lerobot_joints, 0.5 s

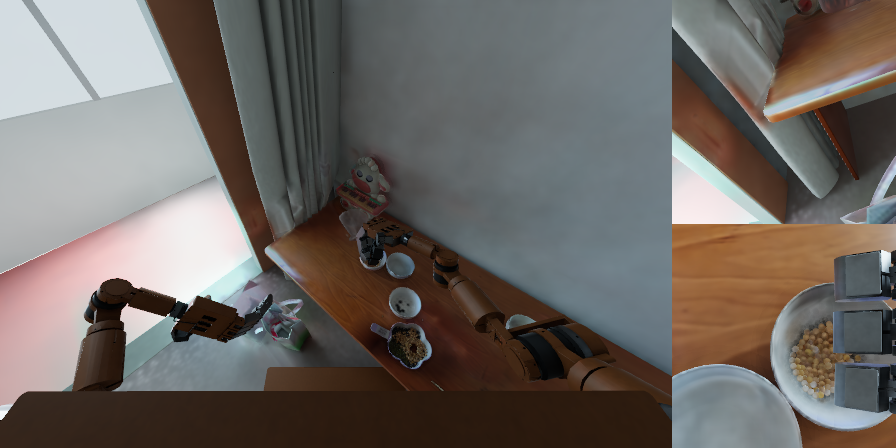R joints 134 -86 -107 -27 100 33 -82, 605 -140 112, -56 8 -83, -80 23 56, 46, tips -134 -51 133, -144 -103 129, -122 -131 125, -100 -159 117. L joints -84 -76 -118 91 -59 -114 2, 447 395 112, 91 31 -26, 32 -95 -1, 121, tips -131 38 143, -217 178 106, -192 209 105, -162 233 93. Torso joints 556. Base. Camera 89 1 880, 68 0 -73, 0 -100 0
{"right_j1.pos": 134.3, "right_j2.pos": -86.1, "right_j3.pos": -107.2, "right_j4.pos": -27.4, "right_j5.pos": 100.1, "right_j6.pos": 32.9, "right_j7.pos": -82.2, "right_grip.pos": 41, "right_thumb_x.pos": -134.0, "right_thumb_y.pos": -50.5, "right_thumb_z.pos": 132.9, "right_index_x.pos": -144.0, "right_index_y.pos": -102.8, "right_index_z.pos": 128.9, "right_middle_x.pos": -122.4, "right_middle_y.pos": -131.4, "right_middle_z.pos": 125.0, "right_ring_x.pos": -100.1, "right_ring_y.pos": -158.6, "right_ring_z.pos": 117.2, "left_j1.pos": -84.2, "left_j2.pos": -75.6, "left_j3.pos": -118.1, "left_j4.pos": 90.6, "left_j5.pos": -59.1, "left_j6.pos": -113.6, "left_j7.pos": 2.2, "left_grip.pos": 100, "left_thumb_x.pos": -131.3, "left_thumb_y.pos": 38.4, "left_thumb_z.pos": 142.8, "left_index_x.pos": -216.5, "left_index_y.pos": 177.9, "left_index_z.pos": 106.4, "left_middle_x.pos": -191.5, "left_middle_y.pos": 208.9, "left_middle_z.pos": 104.7, "left_ring_x.pos": -162.0, "left_ring_y.pos": 233.2, "left_ring_z.pos": 92.6, "t1.pos": 556.2, "forward.pos": 0.0, "left.pos": 0.0, "turn_left.pos": 0.0}

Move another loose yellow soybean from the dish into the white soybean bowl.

{"right_j1.pos": 134.5, "right_j2.pos": -86.6, "right_j3.pos": -106.5, "right_j4.pos": -25.4, "right_j5.pos": 101.7, "right_j6.pos": 33.2, "right_j7.pos": -85.0, "right_grip.pos": 40, "right_thumb_x.pos": -133.8, "right_thumb_y.pos": -49.8, "right_thumb_z.pos": 133.6, "right_index_x.pos": -143.8, "right_index_y.pos": -102.6, "right_index_z.pos": 128.8, "right_middle_x.pos": -122.3, "right_middle_y.pos": -131.1, "right_middle_z.pos": 124.1, "right_ring_x.pos": -100.1, "right_ring_y.pos": -158.4, "right_ring_z.pos": 116.8, "left_j1.pos": -84.2, "left_j2.pos": -75.6, "left_j3.pos": -118.1, "left_j4.pos": 90.6, "left_j5.pos": -59.1, "left_j6.pos": -113.6, "left_j7.pos": 2.2, "left_grip.pos": 100, "left_thumb_x.pos": -131.3, "left_thumb_y.pos": 38.3, "left_thumb_z.pos": 142.8, "left_index_x.pos": -215.8, "left_index_y.pos": 177.4, "left_index_z.pos": 107.1, "left_middle_x.pos": -190.7, "left_middle_y.pos": 208.3, "left_middle_z.pos": 105.5, "left_ring_x.pos": -161.2, "left_ring_y.pos": 232.6, "left_ring_z.pos": 93.4, "t1.pos": 556.2, "forward.pos": 0.0, "left.pos": 0.0, "turn_left.pos": 0.0}
